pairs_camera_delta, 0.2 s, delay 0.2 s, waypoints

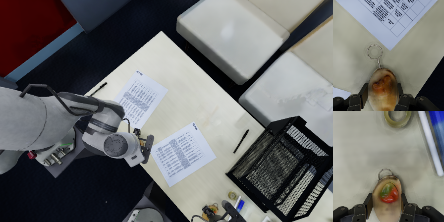R 209 484 764, 1 19 98, 65 74 -16, 49. L -154 164 826, 1 19 98, -28 94 -18, 51. Camera 852, 0 -19 -98

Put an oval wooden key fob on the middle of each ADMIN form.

R: position x=-3 y=+0 z=-1 rotation rx=+0.5 ry=-0.4 rz=+0.1 grip=+18 | L: position x=+0 y=+1 z=+0 rotation rx=-0.1 ry=-0.5 rz=-0.3 grip=+11
